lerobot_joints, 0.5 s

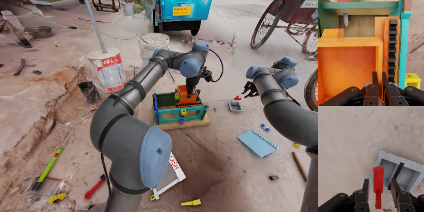R joints -108 -144 -42 -81 105 61, 788 -626 128, 14 22 -97, -97 -17 -17, 34. L joints -115 -132 -45 -94 90 54, 637 -146 241, -1 0 -100, -99 -17 1, 7. Camera 94 4 750, 66 6 -75, 6 -100 -3
{"right_j1.pos": -107.6, "right_j2.pos": -143.8, "right_j3.pos": -41.9, "right_j4.pos": -80.5, "right_j5.pos": 104.7, "right_j6.pos": 61.2, "right_grip.pos": 38, "left_j1.pos": -115.4, "left_j2.pos": -131.7, "left_j3.pos": -44.7, "left_j4.pos": -94.1, "left_j5.pos": 90.2, "left_j6.pos": 53.7, "left_grip.pos": 7}

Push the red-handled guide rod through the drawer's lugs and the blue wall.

{"right_j1.pos": -107.6, "right_j2.pos": -143.8, "right_j3.pos": -41.9, "right_j4.pos": -80.5, "right_j5.pos": 104.7, "right_j6.pos": 61.2, "right_grip.pos": 39, "left_j1.pos": -115.4, "left_j2.pos": -131.2, "left_j3.pos": -48.4, "left_j4.pos": -90.6, "left_j5.pos": 90.2, "left_j6.pos": 53.8, "left_grip.pos": 0}
